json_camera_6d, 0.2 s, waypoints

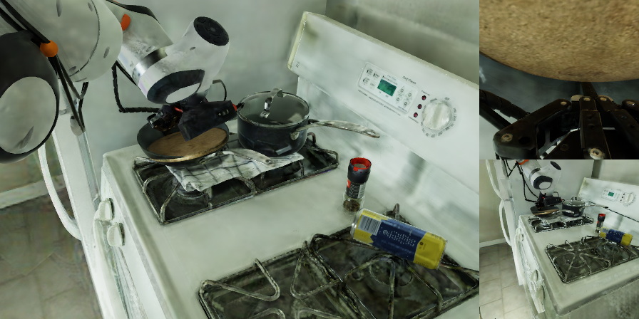R -176 -70 1017, -38 45 81, -73 40 -56, 0. Camera 594, 0 -81 -58
{"arm": {"position": [-0.176, -0.070, 1.017], "rotation": [0.571, 0.802, -0.177, -0.730, 0.397, -0.556], "gripper": 0.000}}

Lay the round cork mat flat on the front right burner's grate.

{"arm": {"position": [-0.157, -0.055, 1.000], "rotation": [0.577, 0.795, -0.186, -0.728, 0.397, -0.559], "gripper": 0.000}}
